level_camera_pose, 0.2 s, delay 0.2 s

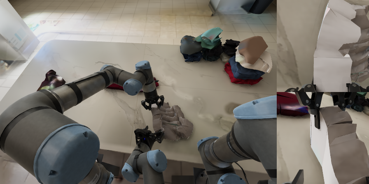R 66 774 242, 41 49 77, 90 -36 -25, 86. L 76 740 340, 24 89 -39, 97 -19 16, 42. Camera 875, -3 84 54, 100 4 0
R516694311541549577590464475086 L519685335524589461597481516042

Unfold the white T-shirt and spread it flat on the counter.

R516693310540539583590464474088 L519685336524589462597481516005
